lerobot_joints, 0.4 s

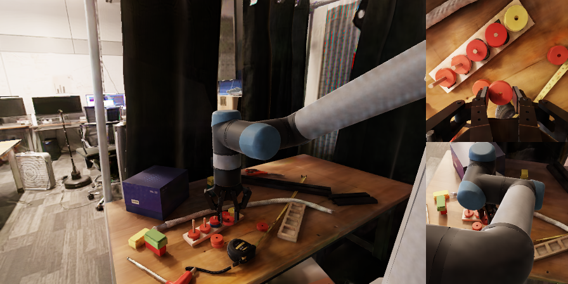R joints -186 -94 123 -118 -90 30, 425 88 82, 0 0 -100, -59 -81 0, 33. Camera -8 447 444, 79 -57 -24, -59 -81 -3
{"j1.pos": -186.2, "j2.pos": -93.9, "j3.pos": 122.7, "j4.pos": -118.5, "j5.pos": -90.0, "j6.pos": 29.8, "grip.pos": 39}

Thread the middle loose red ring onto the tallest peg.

{"j1.pos": -177.2, "j2.pos": -93.7, "j3.pos": 114.1, "j4.pos": -110.3, "j5.pos": -90.0, "j6.pos": 49.7, "grip.pos": 0}
